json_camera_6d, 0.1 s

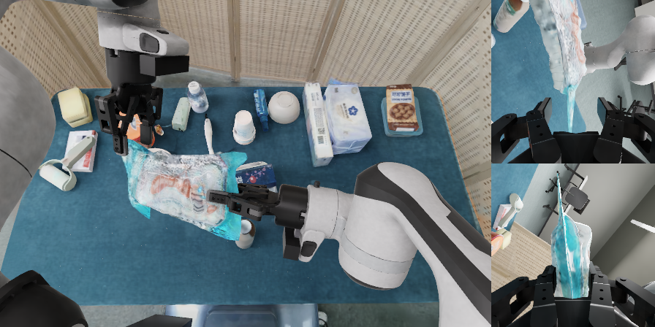R -48 54 522, -98 -17 8, -12 19 -98, 34. L -199 -39 511, -13 90 42, -35 35 -87, 55. Camera 865, 0 -37 -93
{"right": {"position": [-0.048, 0.054, 0.522], "rotation": [-0.150, 0.968, 0.204, -0.117, 0.187, -0.975], "gripper": 0.034}, "left": {"position": [-0.199, -0.039, 0.511], "rotation": [0.929, 0.256, -0.266, -0.347, 0.353, -0.869], "gripper": 0.055}}

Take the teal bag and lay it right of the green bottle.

{"right": {"position": [-0.021, 0.059, 0.521], "rotation": [-0.135, 0.975, 0.178, -0.127, 0.161, -0.979], "gripper": 0.000}, "left": {"position": [-0.194, -0.075, 0.498], "rotation": [0.929, 0.255, -0.267, -0.347, 0.359, -0.867], "gripper": 0.055}}
